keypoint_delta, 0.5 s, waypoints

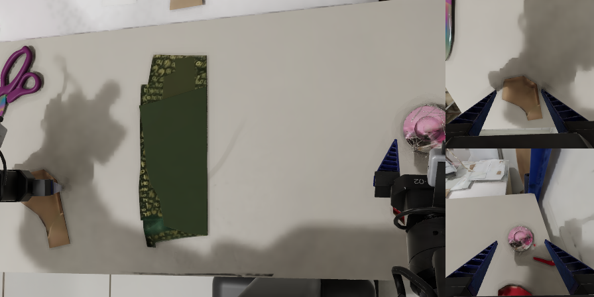R 108 777 37, 1 62 79, 100 1 -2, 103. L -596 825 -32, 0 100 1, 100 0 2, 102. Camera 839, -26 96 4, 97 26 0

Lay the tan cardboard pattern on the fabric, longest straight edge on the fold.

R500500500 L500502500505499501496500500
